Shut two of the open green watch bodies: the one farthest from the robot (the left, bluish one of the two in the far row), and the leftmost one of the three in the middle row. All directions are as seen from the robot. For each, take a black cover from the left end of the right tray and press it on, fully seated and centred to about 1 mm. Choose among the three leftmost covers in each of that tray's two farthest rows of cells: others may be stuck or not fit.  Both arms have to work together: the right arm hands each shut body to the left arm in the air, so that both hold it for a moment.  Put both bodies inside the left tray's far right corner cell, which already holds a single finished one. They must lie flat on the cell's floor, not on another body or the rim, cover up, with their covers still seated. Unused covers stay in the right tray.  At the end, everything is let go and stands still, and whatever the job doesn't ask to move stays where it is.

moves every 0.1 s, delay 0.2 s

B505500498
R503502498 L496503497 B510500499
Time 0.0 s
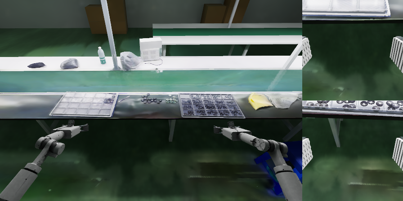C542 R607685387499566575600498502082e611634251 L388684392500564576600501499082e385634256 E500543

R503502498 L496503497 B515501499
R502502499 L498502498 B517501500
R502502499 L499502499 B518501500
R502502499 B518501500
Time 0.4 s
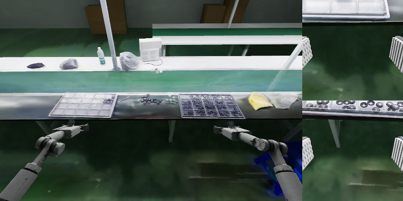C543 R608685390498566576600498504081e615634254 L388684392499565576600501501082e388634255 E500543

B518501500
B517502500
B517502500
B517502500
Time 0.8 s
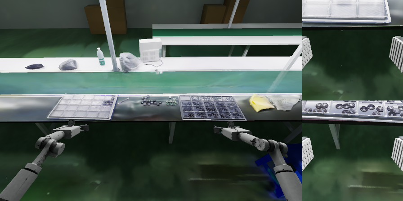C543 R609685386497565576600498505081e616634250 L389684386498565576600501502082e390634249 E500543

B517502500
B518501500
B518501500
B518501500
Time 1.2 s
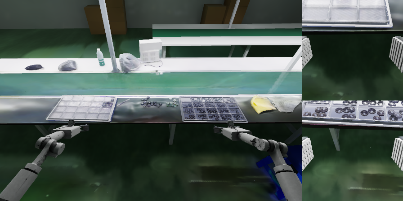C542 R610680391498565576600498504081e616629255 L391679394499565576600501500082e390629257 E500543

B518502500
B517502500
B517502500
B517502500
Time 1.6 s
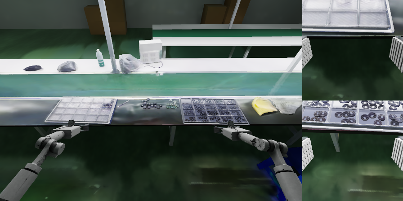C543 R609682390498565576600498503081e615631254 L390681393499565576600501500082e389630256 E500543

B518501500
B518501500
B518501500
B518502500
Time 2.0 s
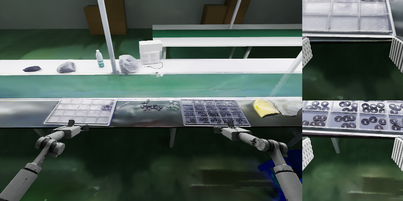C542 R607682390499565576600498503081e612631254 L387681394499565576600501500082e386631257 E500543

B517502500
B517502500
B517502500
B518501500
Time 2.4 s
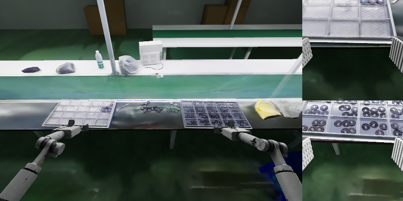C543 R610684395498565576600498504081e616633259 L390683398499565576600501500082e390633261 E500543

B518501500
B518501500
B518502500
B517502500
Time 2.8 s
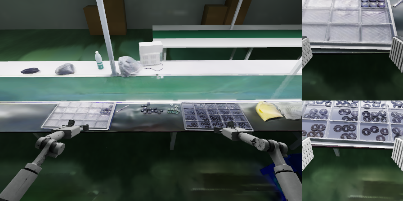C543 R608689384498565576600498504081e614638248 L388688386499565576600501500082e387637249 E500543

B517502500
B517502500
B517502500
B518501500
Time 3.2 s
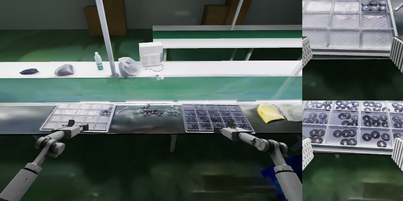C542 R607684390499565576600498503081e612633253 L387683394500565576600501500082e386633257 E500543

B518501500
B518501500
B518502500
B517502500
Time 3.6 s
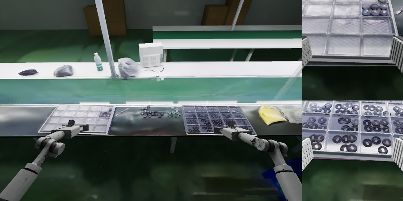C542 R608682390499565576600498503081e614631254 L388681393499565576600501500082e387631256 E500543

B517502500
B517502500
B517501500
B518501500
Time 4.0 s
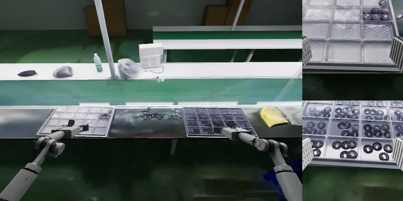C543 R604683390500565576600498502081e607632254 L384682396500565576600501499082e381632260 E500543

B518501500
B518502500
B518502500
B517502500
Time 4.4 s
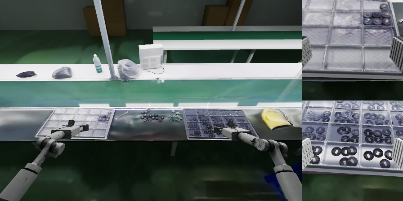C542 R608681389499565576600498503081e614630253 L389680392499565576600501500082e388630255 E500543

B517502500
B517501500
B518501500
B518501500
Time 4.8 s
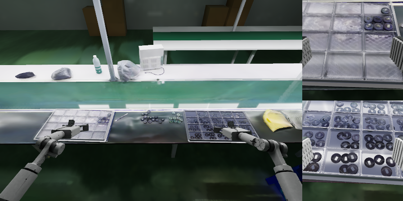C542 R606686393499565576600498502081e610635257 L386685398500565576600501499082e383634262 E500543

B518502500
B518502500
B517502500
B517502500
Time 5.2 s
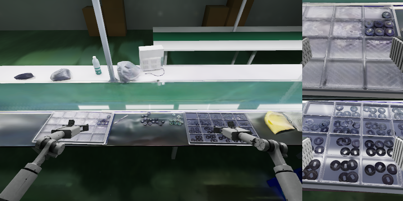C542 R605683389499565576600498503081e611632253 L386682393499565576600501500082e384632256 E500543

B517502500
B517501500
B518501500
B518501500
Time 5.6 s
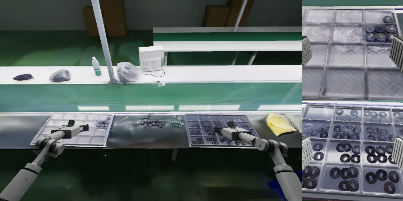C542 R610683390499565576600498503081e615632254 L390682394499565576600501500082e388632257 E500543

B518502500
B518502500
B517502500
B517502500
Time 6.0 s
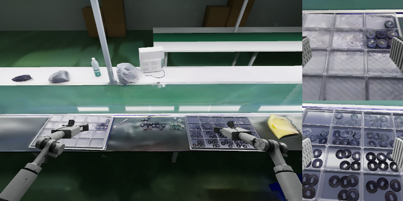C543 R611685389498565576600498504081e617634253 L392684392499565576600501500082e391633255 E500543

B517501500
B518501500
B518501500
B518502500
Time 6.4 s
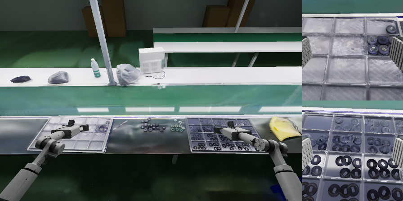C543 R605686391499565576600498503081e611635255 L385685394499565576600501500082e384635257 E500543

B518502500
B517502499
B517502500
B517501500
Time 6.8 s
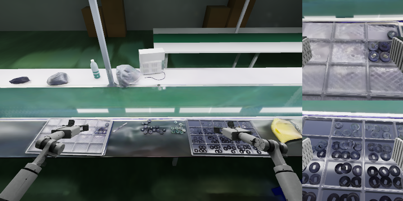C542 R611684385499565576600498502081e616633249 L391683390500565576600501499082e389633253 E500543

B518501500
B518501500
B518502500
B518502500
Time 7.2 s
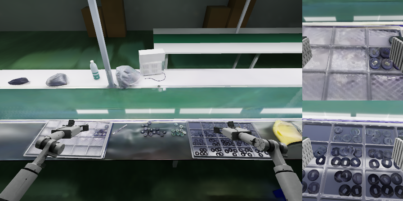C542 R607683390499565576600498503081e613632254 L388682394499565576600501500082e386632257 E500543

B517502500
B517502500
B517502500
B517501500
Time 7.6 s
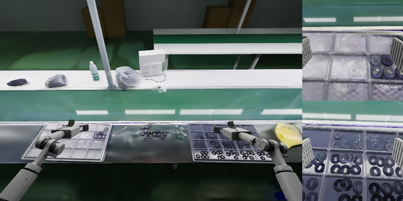C542 R609684389499565576600498503081e614633252 L389683393499565576600501500082e387632256 E500543

B518501500
B518501500
B518502500
B518502500
